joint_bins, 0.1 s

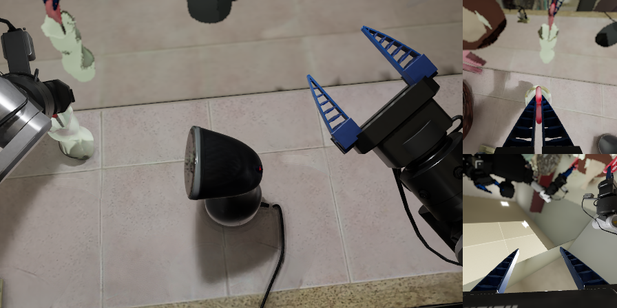R joints 29 -96 -45 -137 60 14 -127, 428 -180 525, 78 58 24, -52 81 -28, 83. L joints -103 70 -85 -85 -100 -67 -143, 572 282 250, 56 15 -82, 17 -98 -6, 8. Camera 144 -16 983, 36 -4 -93, -11 -99 0

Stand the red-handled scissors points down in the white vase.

128 128 128 128 128 128 128 207 128 128 128 128 128 128 128 0
